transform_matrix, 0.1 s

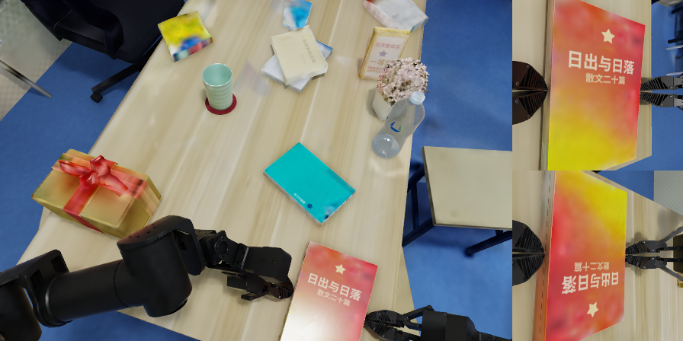R 268 -191 17, 0 80 -60, 100 -1 -1, 0. L 272 -4 21, 0 -66 -75, -100 -1 0, 0. Camera 160 24 750, 44 14 -89, 31 -95 0
right matrix: 0.009 1.000 0.003 0.268 0.599 -0.008 0.801 -0.191 0.801 -0.005 -0.599 0.017; gripper: 0.000
left matrix: 0.007 -1.000 0.000 0.272 -0.751 -0.006 -0.660 -0.004 0.660 0.004 -0.751 0.021; gripper: 0.000

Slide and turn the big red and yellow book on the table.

right matrix: 0.003 1.000 0.002 0.267 0.592 -0.003 0.806 -0.188 0.806 -0.002 -0.592 0.021
left matrix: 0.001 -1.000 0.000 0.271 -0.746 0.000 -0.665 -0.007 0.665 0.000 -0.746 0.024
